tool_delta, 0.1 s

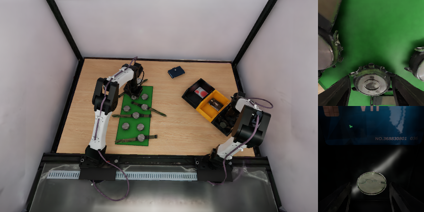R 425 950 434, 0 100 1, 69 1 -73, 48. L -130 954 621, -1 100 -2, 94 0 -35, 51. Camera 972, 3 87 50, 100 -3 0

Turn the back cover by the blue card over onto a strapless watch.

R496502508500499499499 L500500500500500500487
